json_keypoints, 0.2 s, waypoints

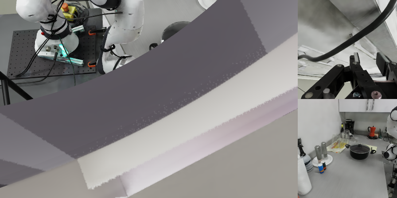R 209 -413 -37, -36 -84 -40, -50 -18 84, 34. Camera 366 -777 1100, 4 38 -92, 100 -9 0
{"arm": {"points": [252.9, -312.0, 10.2, 223.0, -408.3, -60.1, 195.8, -418.0, -14.7]}}

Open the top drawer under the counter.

{"arm": {"points": [246.5, -324.3, -6.4, 216.2, -421.5, -75.5, 193.3, -433.2, -27.7]}}
